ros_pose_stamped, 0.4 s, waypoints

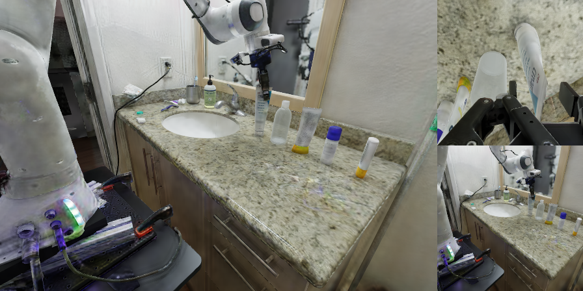R 678 -117 160, 15 -21 -96, 82 57 0, 53. Camera -22 -512 330, 66 60 -44, 68 -73 2
pose: {position: {x: 0.6777, y: -0.1171, z: 0.1601}, orientation: {x: 0.457, y: 0.879, z: -0.061, w: 0.118}}
gripper: {position: 0.0535}

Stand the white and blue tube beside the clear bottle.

pose: {position: {x: 0.6723, y: -0.1157, z: 0.2451}, orientation: {x: 0.456, y: 0.881, z: -0.060, w: 0.112}}
gripper: {position: 0.0539}
